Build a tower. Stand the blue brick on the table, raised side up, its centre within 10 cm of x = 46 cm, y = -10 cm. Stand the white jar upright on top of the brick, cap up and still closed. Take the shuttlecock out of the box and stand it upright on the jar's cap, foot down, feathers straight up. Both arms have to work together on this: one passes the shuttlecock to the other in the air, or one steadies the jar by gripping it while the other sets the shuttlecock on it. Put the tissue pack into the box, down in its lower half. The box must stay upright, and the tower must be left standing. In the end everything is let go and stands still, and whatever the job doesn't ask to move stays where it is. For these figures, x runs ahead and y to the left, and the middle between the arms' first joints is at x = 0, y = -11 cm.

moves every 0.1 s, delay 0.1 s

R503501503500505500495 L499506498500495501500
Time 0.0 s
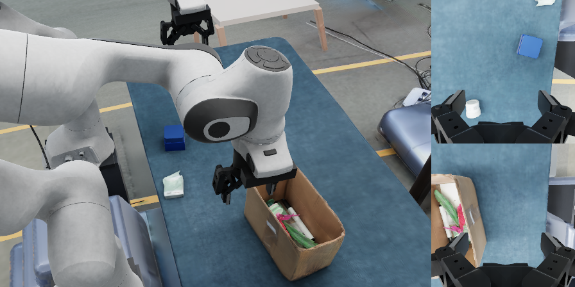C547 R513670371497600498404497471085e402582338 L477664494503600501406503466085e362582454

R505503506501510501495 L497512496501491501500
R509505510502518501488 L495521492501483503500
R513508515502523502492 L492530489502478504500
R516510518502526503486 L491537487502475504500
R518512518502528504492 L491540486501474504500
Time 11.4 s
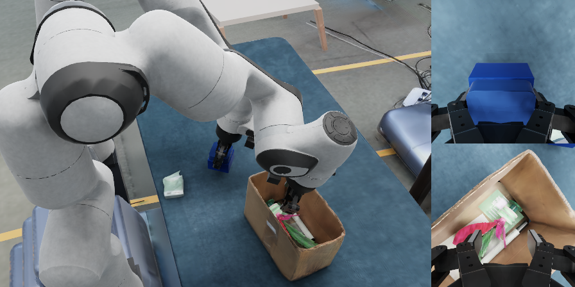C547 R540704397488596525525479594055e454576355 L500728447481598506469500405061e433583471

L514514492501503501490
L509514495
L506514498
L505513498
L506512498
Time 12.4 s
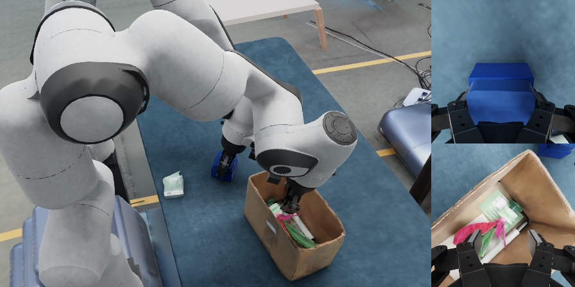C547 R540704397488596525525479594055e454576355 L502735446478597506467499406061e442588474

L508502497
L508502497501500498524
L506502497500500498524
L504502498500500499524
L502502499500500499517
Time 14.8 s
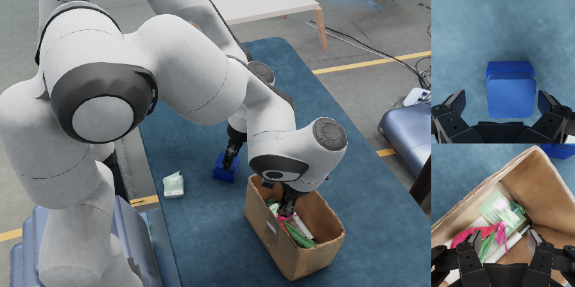C547 R538711399489596524526479594055e458577356 L507723449483599505464498407085e434583473

R499529514 L477489547493508497500
R500523513 L480494537494506497500
R499523513 L482496538494507496495
R499522513 L483495538494508495495
R499524513 L484494543493509494495
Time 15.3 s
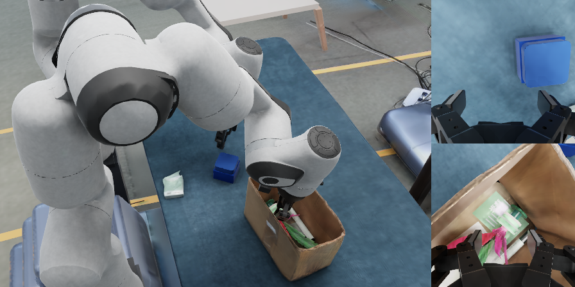C547 R538718401489596525527479594055e463579357 L504721463486599499456493410082e426579472

R499521512 L484494537495506495500
R499521512500501502500 L484493540495506495500
R499521511500503502500 L484493540494507494500
R499521512500505502500 L484493543493509494500
R500518511500505502500 L485494537495507495500
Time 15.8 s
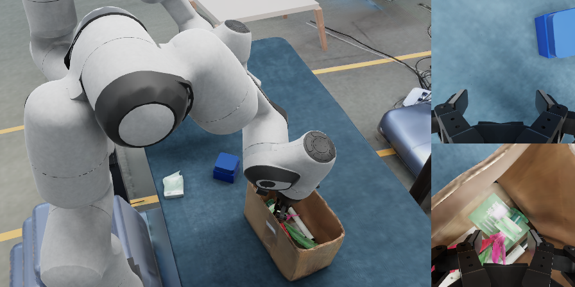C547 R537723403489596525528479594055e467581358 L501720478491599492447488416080e421578473

R500518510499505503500 L485494538495506494500
R500517508499506503500 L486494538494507494500
R501518508499507503500e514509513 L485494541493508493500
R502516507499506503500e513508513 L486494535495506494500
R503517507500504501500 L486494536495506494495
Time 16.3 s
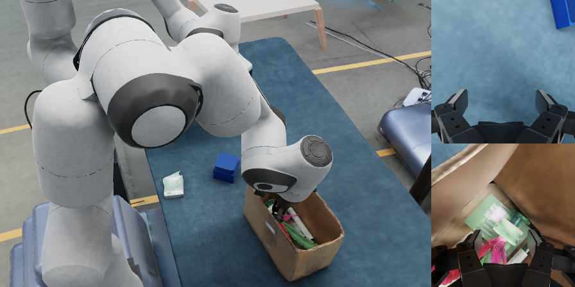C547 R536727403489596525533480592055e470582359 L498719494496599485438486422080e419577476

R505517508501503499500 L487493536495507494495
R506518508502502497500 L488492539494508493500
R505517505 L491491532494507494500
R503517505 L492491534493507493500
R503516505501499498500 L494492535493507493500
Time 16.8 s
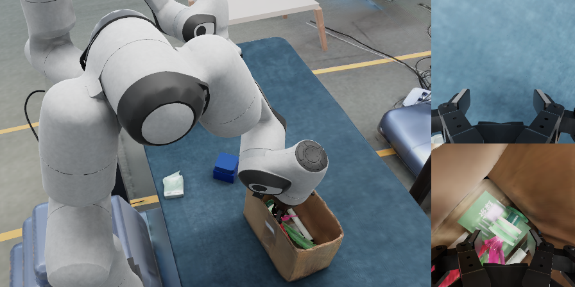C547 R537730404493596527536478590055e471583361 L494718509501598481431487429075e418578479

R504515506502499497500 L494493539492508492500
R503513506 L496495531493506493500
R501512504 L497497533492507493500
R501510503 L498498534492507492500
R502509502 L498499539491508491500
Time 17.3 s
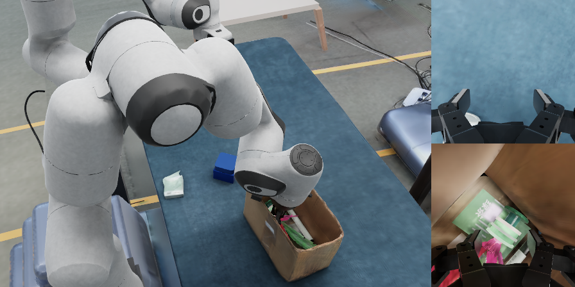C547 R538732405496596528535475590055e473584362 L490715524506597475423489437075e417578484

R502508502 L500500532492506492500
R502508502e507505507 L500500535492507492500
R502508502e506505507 L501499536491507492500
R503506503 L501498540491508491500
R504504504 L502498533492506491500
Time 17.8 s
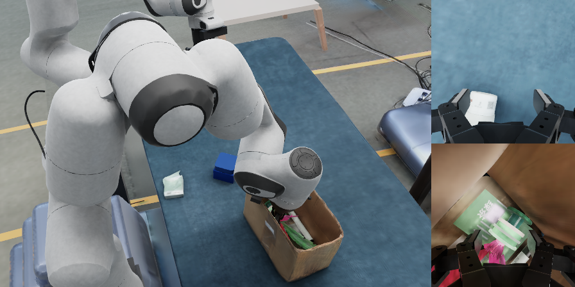C547 R537734405496596528535475590055e474585362 L488715538510594469418490444075e417580491

R503502504 L502502533492507490500
R502501503 L503505528492507490500
R502499502 L504507526492507490500
R501498501 L505506522492506491500
R500497500 L507509512493505492500
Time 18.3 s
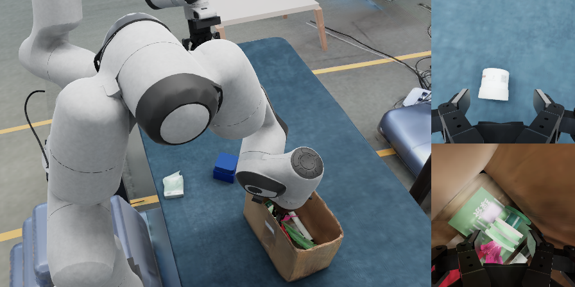C547 R538735406495596528535475590055e476586364 L486716550514591462412494452075e418584500

R499498499 L509511503494504492500
R499498499 L510511497495503493500
R499498499 L509510494495502493500
R499498500 L509508495496502493500
R498498500 L509507497497502493500
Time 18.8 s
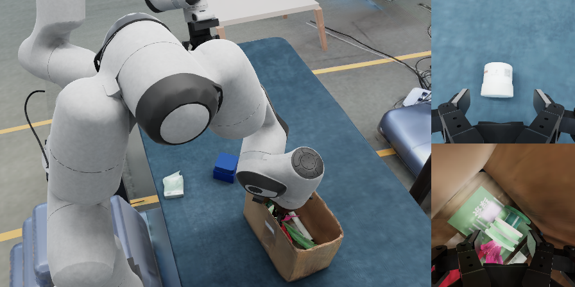C547 R539735406496596528535475590055e476586364 L486721552516589457410495457075e420588506

R498498500 L509507498497502493500
R498498500 L509506498498501494500
R499498500 L509504499498500494500
R499498500 L509502500498500495500
R499498500 L509500500498499495500
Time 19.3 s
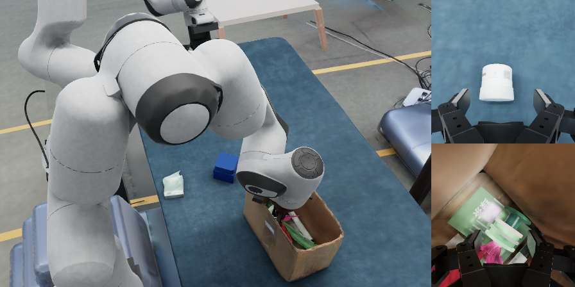C547 R538735406495596528535475590055e476586364 L486723551516588455409496459075e421589508

R499498499 L508499501499499495500
R500498499 L508499500499499495500
R499498499 L508499500499499495500
L506499500499500496500
L504500500
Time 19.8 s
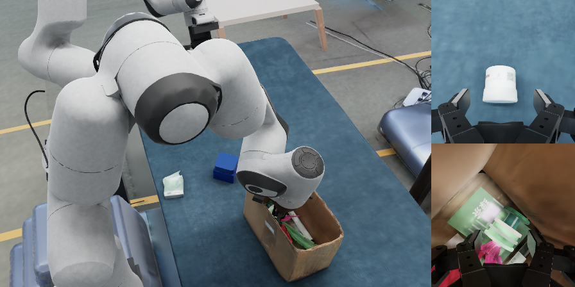C547 R538734406495596528535475590055e475586364 L488723551519587455409498459075e421589508

hold
hold
R499500499
R499500499
R499500499
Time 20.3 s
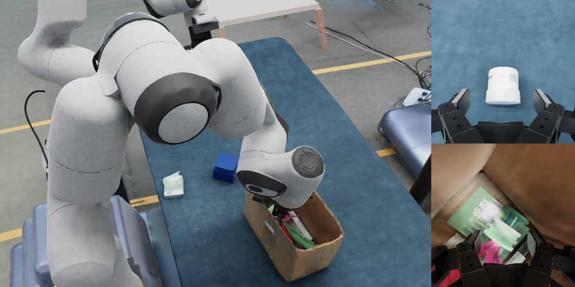C547 R538734406495596528535475590055e475586363 L488723551520587454409500459075e421590509

R499500499
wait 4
R500500499500500500460 L501510494
R500500499500500500460 L503520489
R498501498498500503460 L505527484500501500500
R495501497497500507460 L504532481
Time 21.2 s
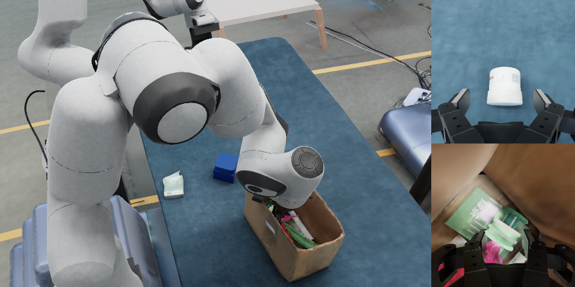C547 R538734406495596528535475590042e475585363 L489725550521587455409500459075e421590510

R493500496495500510460 L503528482
R493498497493500512460 L501522484
R496495500493500511490 L500514488
R499492502494500509490 L498508491
R502485503496500505490 L497504493
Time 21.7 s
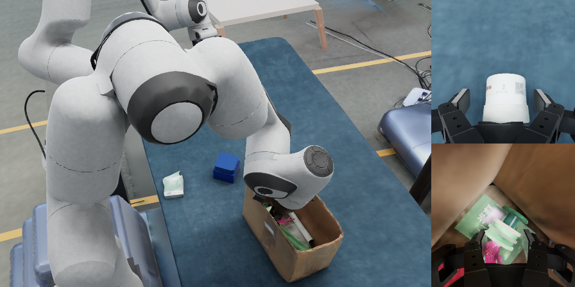C547 R534733403483595525537483591042e474585363 L491734546521586454409500459075e424594513

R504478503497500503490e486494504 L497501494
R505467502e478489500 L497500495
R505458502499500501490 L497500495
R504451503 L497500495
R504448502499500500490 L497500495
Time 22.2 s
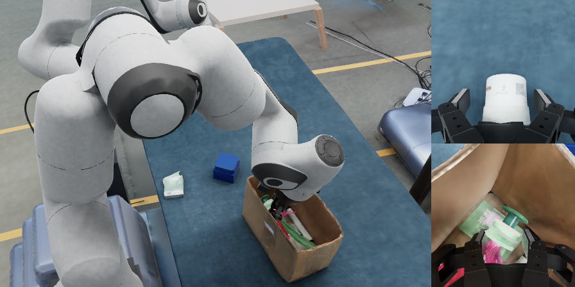C547 R534723404478594525538484591037e468582362 L492735546521586454409500459075e425594513

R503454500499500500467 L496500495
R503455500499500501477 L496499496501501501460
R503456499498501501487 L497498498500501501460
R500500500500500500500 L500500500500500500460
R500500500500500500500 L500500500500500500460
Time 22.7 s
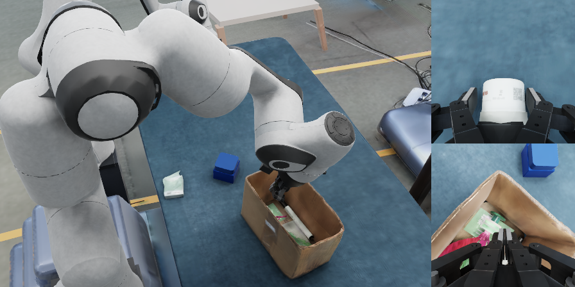C547 R534704405478593529538480590001e457577357 L492736544520586454408500460047e425594513

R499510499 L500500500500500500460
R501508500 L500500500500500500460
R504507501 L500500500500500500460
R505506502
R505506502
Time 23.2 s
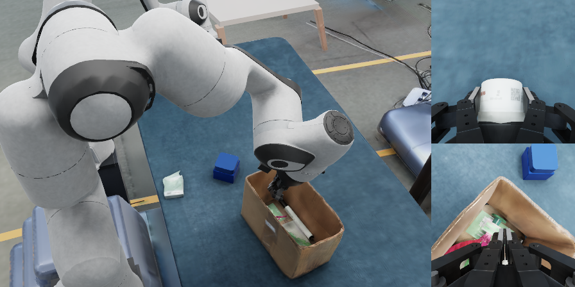C547 R532705405477593529538481591001e455577356 L492736544520586454408500460047e425594513

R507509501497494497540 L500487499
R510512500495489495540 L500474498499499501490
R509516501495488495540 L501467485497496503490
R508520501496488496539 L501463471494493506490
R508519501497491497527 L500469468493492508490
